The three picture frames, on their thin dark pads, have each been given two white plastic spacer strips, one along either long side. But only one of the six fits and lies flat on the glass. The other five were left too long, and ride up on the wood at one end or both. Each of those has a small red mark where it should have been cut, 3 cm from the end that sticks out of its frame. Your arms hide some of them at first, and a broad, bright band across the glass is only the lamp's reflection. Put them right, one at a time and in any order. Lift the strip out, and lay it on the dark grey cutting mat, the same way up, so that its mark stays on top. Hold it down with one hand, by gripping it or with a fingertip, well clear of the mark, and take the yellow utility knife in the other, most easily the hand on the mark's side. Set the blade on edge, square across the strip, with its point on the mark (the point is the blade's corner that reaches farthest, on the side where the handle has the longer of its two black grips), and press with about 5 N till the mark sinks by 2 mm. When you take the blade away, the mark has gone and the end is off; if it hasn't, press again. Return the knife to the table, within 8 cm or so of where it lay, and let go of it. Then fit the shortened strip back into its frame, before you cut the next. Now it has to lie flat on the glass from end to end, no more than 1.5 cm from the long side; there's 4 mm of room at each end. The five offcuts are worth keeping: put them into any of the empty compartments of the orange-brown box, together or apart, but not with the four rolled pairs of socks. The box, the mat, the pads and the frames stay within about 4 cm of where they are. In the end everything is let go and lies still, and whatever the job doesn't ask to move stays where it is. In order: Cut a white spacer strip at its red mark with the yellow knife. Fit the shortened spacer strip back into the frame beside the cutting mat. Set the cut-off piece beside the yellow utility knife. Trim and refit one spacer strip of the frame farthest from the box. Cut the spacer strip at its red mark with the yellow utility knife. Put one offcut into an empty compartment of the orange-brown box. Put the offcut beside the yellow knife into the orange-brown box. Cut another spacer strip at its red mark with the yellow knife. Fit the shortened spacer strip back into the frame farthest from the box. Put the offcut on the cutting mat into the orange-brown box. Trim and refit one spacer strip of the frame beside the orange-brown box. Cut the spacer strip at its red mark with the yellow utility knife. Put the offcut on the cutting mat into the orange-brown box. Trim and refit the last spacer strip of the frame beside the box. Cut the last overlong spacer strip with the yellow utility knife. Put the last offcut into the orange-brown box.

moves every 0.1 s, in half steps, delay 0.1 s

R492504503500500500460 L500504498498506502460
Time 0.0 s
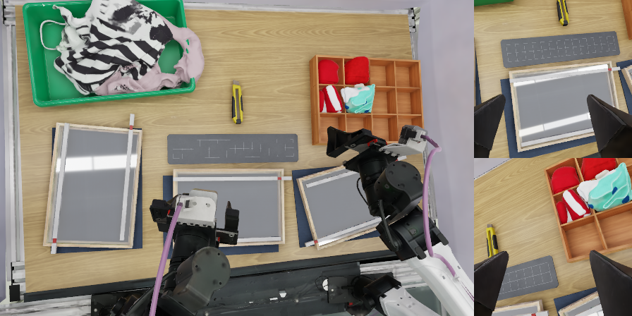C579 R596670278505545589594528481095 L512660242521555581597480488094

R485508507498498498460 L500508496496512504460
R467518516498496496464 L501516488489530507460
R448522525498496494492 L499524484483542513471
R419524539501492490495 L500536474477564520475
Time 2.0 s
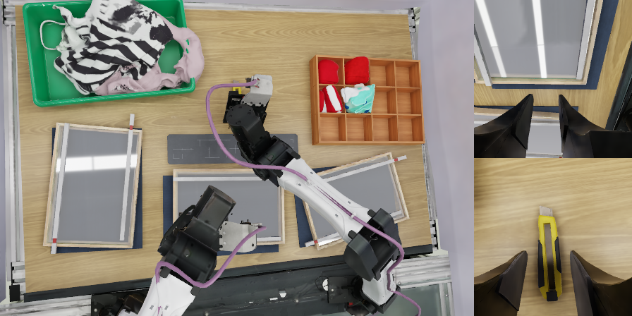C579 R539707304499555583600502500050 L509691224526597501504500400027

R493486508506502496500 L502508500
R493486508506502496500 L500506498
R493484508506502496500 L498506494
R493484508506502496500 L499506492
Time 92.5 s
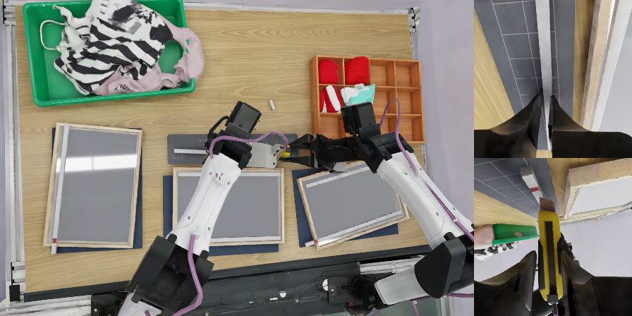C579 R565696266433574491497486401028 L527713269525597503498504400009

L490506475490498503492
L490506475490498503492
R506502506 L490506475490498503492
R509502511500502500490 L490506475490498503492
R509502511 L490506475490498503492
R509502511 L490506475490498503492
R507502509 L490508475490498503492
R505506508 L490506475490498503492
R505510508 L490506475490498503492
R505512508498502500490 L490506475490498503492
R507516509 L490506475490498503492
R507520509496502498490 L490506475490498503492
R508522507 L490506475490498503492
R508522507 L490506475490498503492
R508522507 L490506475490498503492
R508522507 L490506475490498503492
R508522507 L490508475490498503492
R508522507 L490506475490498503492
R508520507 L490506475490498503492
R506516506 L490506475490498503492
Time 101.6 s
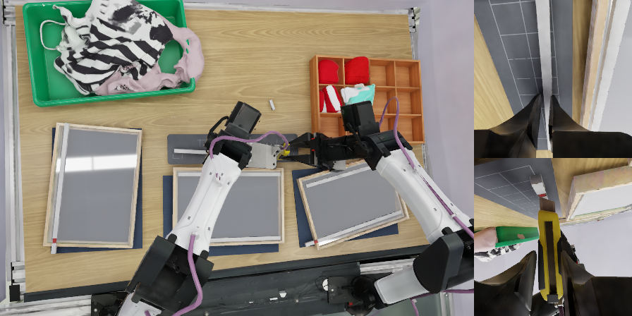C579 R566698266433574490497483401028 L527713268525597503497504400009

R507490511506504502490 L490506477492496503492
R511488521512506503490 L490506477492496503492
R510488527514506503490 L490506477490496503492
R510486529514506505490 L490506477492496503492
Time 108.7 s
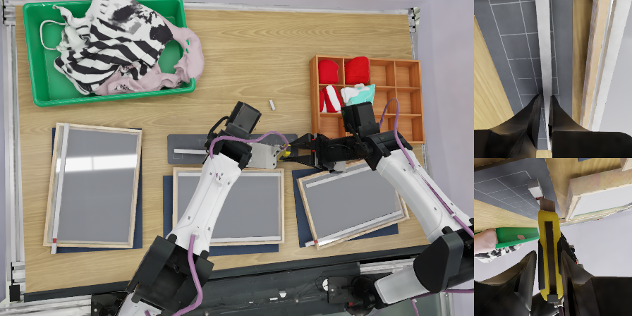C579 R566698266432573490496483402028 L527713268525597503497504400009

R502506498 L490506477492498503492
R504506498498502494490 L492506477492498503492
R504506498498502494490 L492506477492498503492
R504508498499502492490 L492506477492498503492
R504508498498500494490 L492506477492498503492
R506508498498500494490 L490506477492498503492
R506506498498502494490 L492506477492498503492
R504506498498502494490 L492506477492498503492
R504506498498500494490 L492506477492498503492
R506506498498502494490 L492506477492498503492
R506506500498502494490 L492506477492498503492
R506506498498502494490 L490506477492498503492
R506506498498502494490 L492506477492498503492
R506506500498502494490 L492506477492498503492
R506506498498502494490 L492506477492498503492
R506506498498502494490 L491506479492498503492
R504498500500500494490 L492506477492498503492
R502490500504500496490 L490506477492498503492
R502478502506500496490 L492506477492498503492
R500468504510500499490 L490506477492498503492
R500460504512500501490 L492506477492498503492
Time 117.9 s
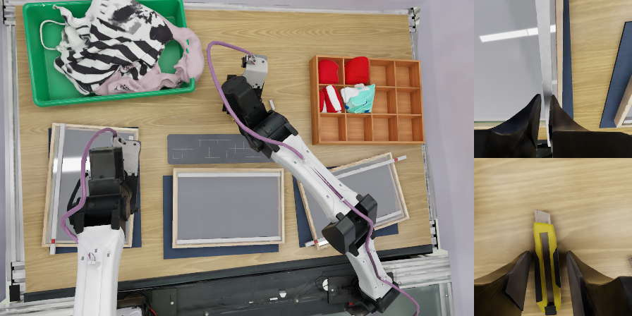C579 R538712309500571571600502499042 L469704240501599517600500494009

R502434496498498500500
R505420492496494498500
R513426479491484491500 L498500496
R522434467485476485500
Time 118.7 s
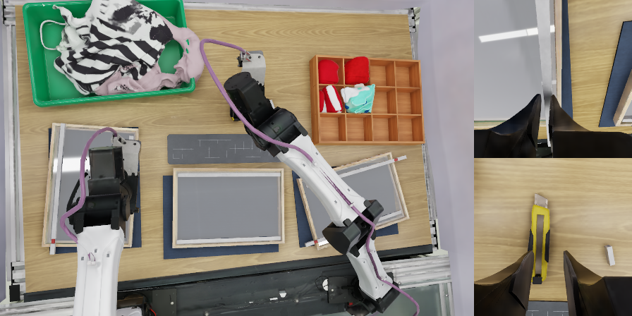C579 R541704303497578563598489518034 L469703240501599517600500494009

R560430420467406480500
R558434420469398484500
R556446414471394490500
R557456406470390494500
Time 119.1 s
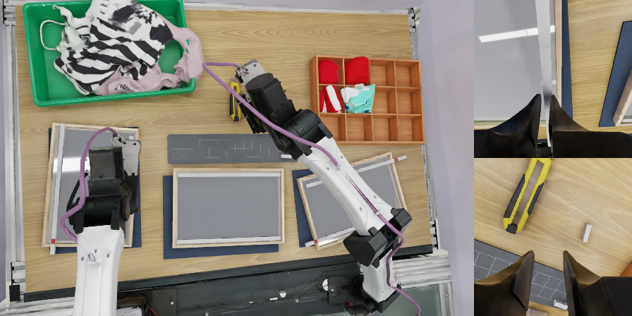C579 R550701293487588545580483558033 L469703240501599517600500494009

R555462402474390502500
R551460403477390512500
R548468407483400519500
R542474409486410523500
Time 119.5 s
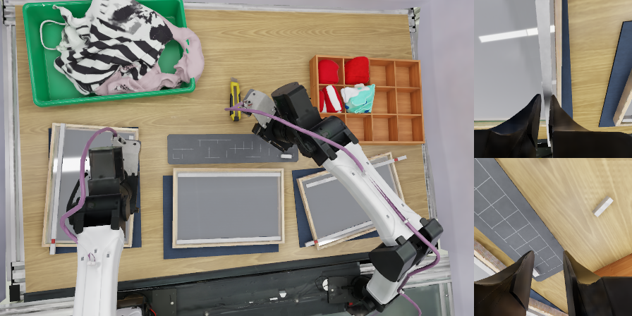C579 R561701281476594522543490590033 L469703240501599517600500494009

R534486420490428525500
R520494435494442526500
R505496458498460524500
R496496474500474522500
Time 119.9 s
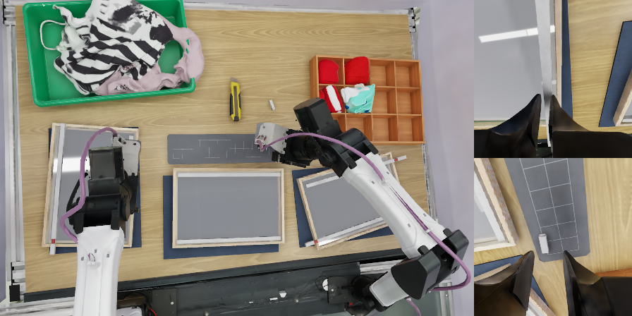C579 R569705269468595505512499599033 L469703240501599517600500494009

R487486485503486520500
R486478493503492520500
R486466497503496518500
R486460497501498518500
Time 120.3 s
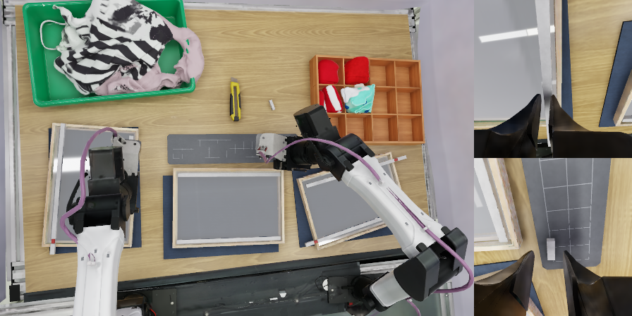C579 R570710267466594502504499600033 L469703240501599517600500494009

R488460493499498516500
R489460491497500516500
R491460489497500516500
R491460491497500516500
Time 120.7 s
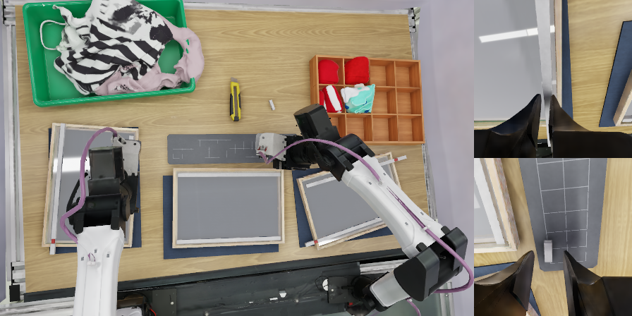C579 R569710267465594503503498600033 L469703240501599517600500494009

R493462491497500514500
R495474490497500510500
R495490488496498506500
R497502490
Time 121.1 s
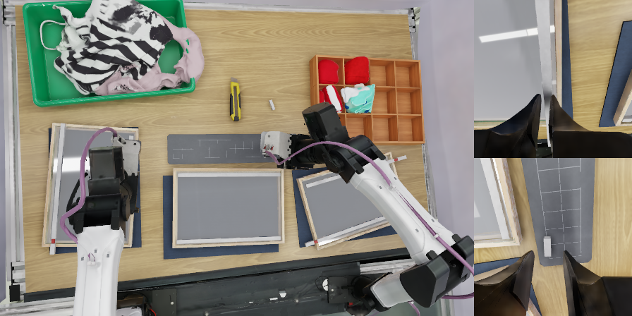C579 R568705268459591504504497600033 L469703240501599517600500494009

R501508492
R502508496
R502508498
R502506500
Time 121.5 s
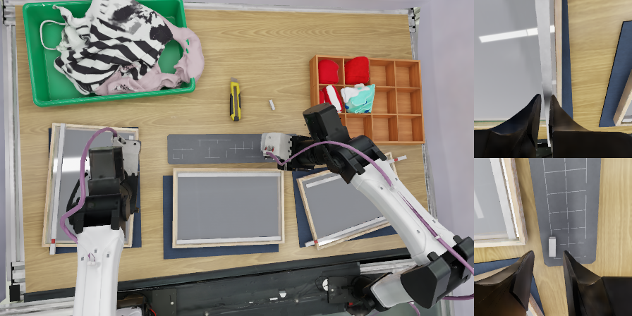C579 R568704266458591502503499600033 L469703240501599517600500494009

R502508500
R502506500
R502506500
R502506500
R502506500
R502506500
R502506500
R502506500
R502506500
R502506500
R500506500
R504510500 L498508502
R506514502500502498500 L496512502
R506514502 L496514502500498500492
R506514506500504498500 L496520502
R505512510 L494526502
R507514513502506500500 L492530499496496500492
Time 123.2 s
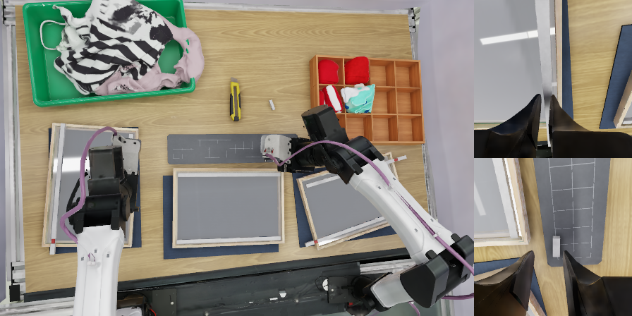C579 R569706265459591500503501600033 L469703241501598519600500494009

R509516511502506500500 L492532495494496500492
R509518511504506500500 L493534491492496499492
R505514512504506500500 L495532490490496499492
R501514512504506502500 L497530490490496499492
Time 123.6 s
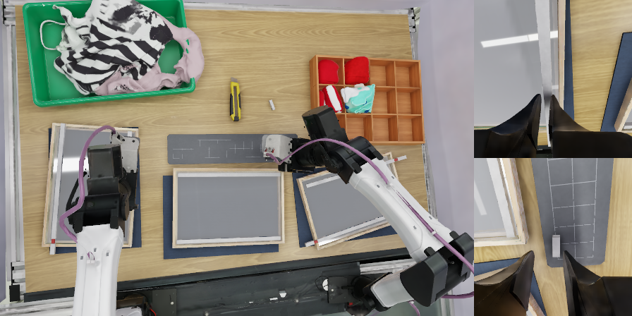C579 R571709265460592500504501600033 L468704242500598520600501494009

R499512514504504502500 L497528492492496499492
R499512514504504502500 L497526492492496499492
R499514512 L496526498492496499492
R499514510 L498526502492496499492
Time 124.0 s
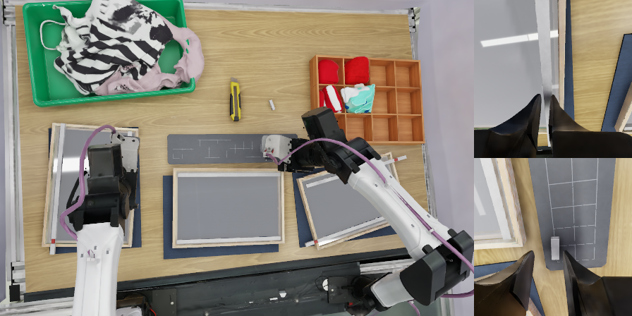C579 R571711265460592501504501600033 L468705242500598520600501494009

R499512510 L498524504492496499492
R499508510 L497520510494496500492
R497502512 L497514518
R497500510 L499510518
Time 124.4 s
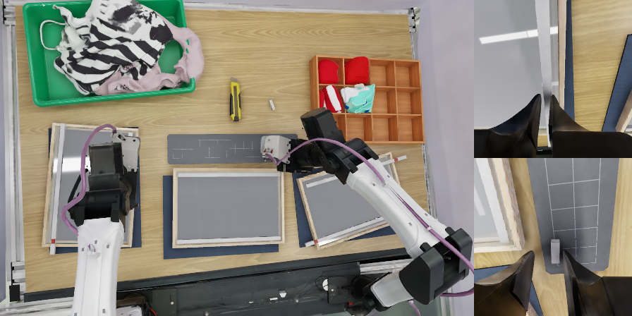C579 R571712265460592501504500600033 L468706242501599517600500494009

R499500510 L499510516
R499500510 L499512510
R499500508 L499514508502498500492
R500500506 L500516506
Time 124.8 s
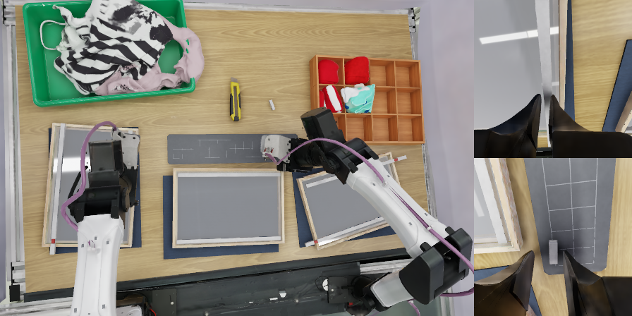C579 R571713266460591502505500600033 L468706244501598518600500494009

L500520504504498498492
L500524500504496498492
L502526494504496498492
L503524492504496498492
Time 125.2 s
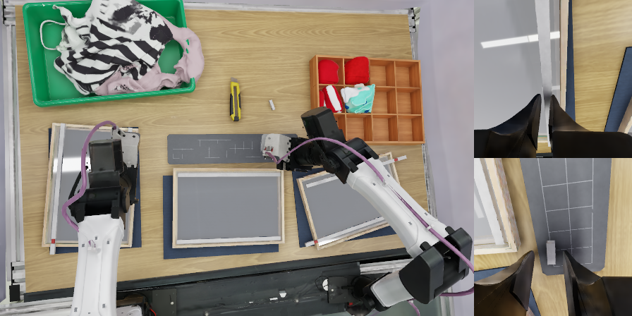C579 R571713266459591503506499600033 L468708245500598520600501494009

L504518494506498498492
L506514494508498499492
L509514493506496498492
L509514493
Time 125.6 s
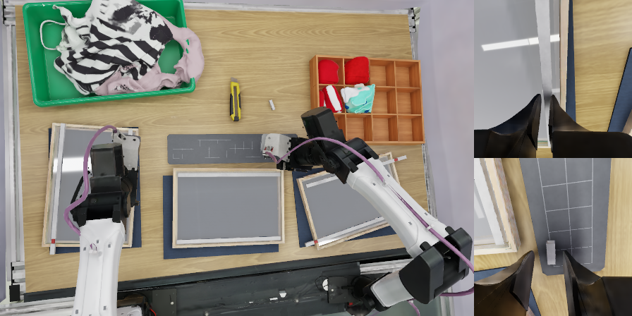C579 R571713266459591503506499600033 L468709244500597523600501494009

L507514492
L507516492
L509516491502498498492
L509512493
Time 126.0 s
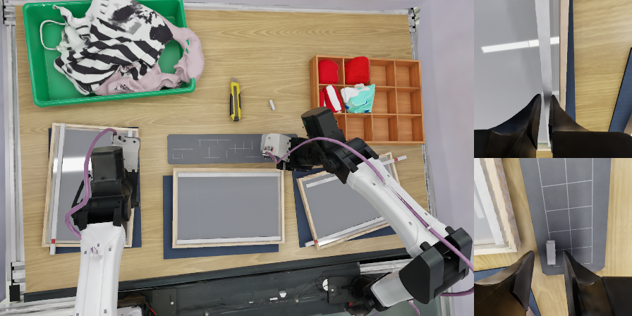C579 R571713266459591503506499600033 L468710244500597524600501495009

L506510494
L504508496
L504510496
L504510494
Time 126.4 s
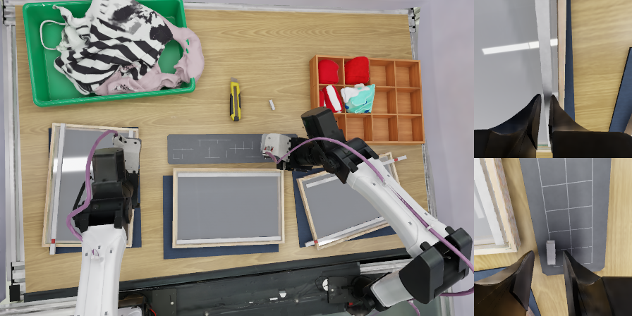C579 R571713266459591503506499600033 L469710244500597526600501495009

L504510494
L504510494
L504508494
L504506496
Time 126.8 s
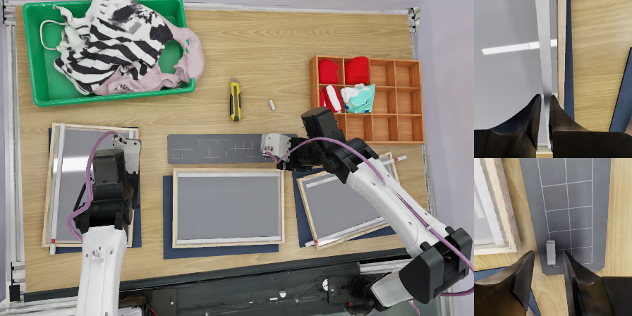C579 R571713266459591503506499600033 L469711243500597526600501495009

L502504498
hold
hold
hold
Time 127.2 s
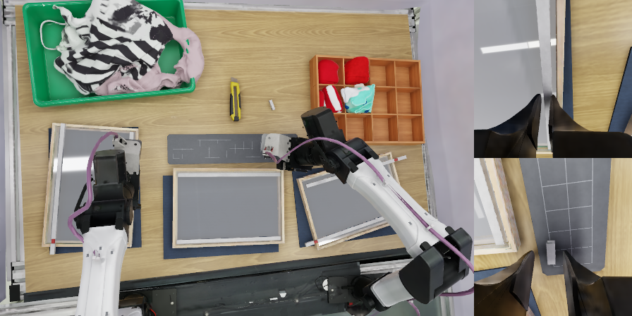C579 R571713266459591503506499600033 L469711243500597525600501496009

R500500500500500500468 L500502500498500500514
R500500500500500500468 L500502500498500500507
R500500500500500500479 L502502500498500500506
R498500498498500500493
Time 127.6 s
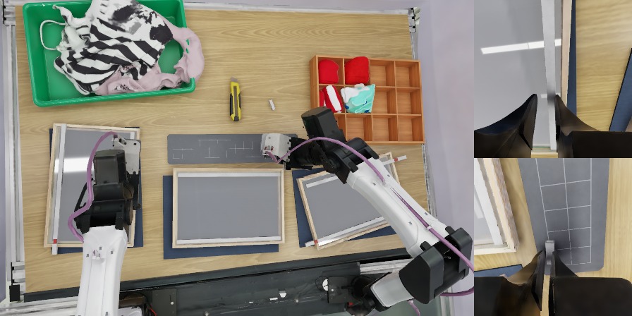C579 R571713267459591504506499600008 L469711243500597526600501497017

R500500498498500500493
R500500498498500500493
hold
hold
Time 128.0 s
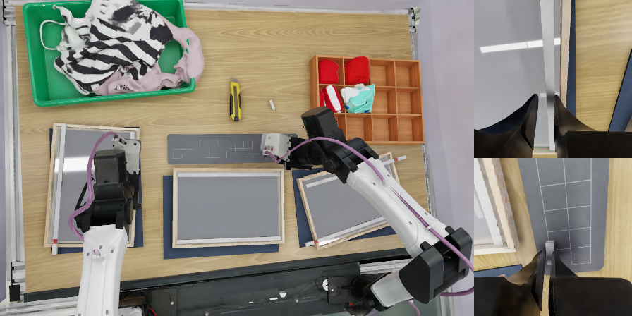C579 R571713267459591503506499600008 L469712243500597525600501497016

hold
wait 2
R498494500 L500494500
R498486500 L500492500
R502468502500504502493 L502482500
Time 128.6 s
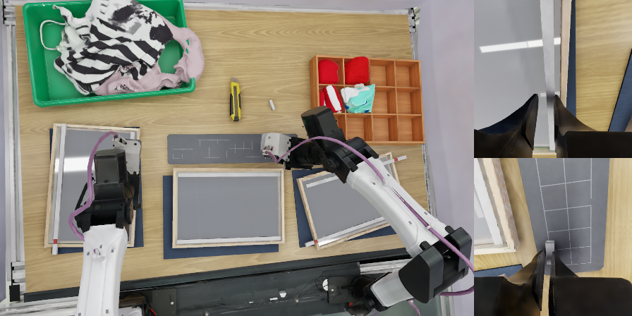C579 R571713267460591503506499600008 L469712243500597525600501497016

R506450504502506502493 L502472502
R519428511502520504493 L500454504
R533408518504532504493 L496440506
R554400526506554506493 L477430512500500500500
